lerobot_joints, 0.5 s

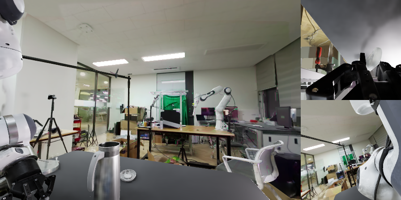R joints 58 39 -13 -133 -33 127 166, 313 116 67, 0 -79 -61, 100 -1 2, 15. Camera 95 -324 366, 91 40 9, 40 -92 1
{"j1.pos": 57.8, "j2.pos": 39.0, "j3.pos": -12.8, "j4.pos": -133.1, "j5.pos": -32.7, "j6.pos": 126.7, "j7.pos": 165.9, "grip.pos": 17}

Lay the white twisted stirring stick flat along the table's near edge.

{"j1.pos": 65.4, "j2.pos": 48.4, "j3.pos": -18.8, "j4.pos": -129.3, "j5.pos": -25.1, "j6.pos": 130.9, "j7.pos": 161.0, "grip.pos": 0}
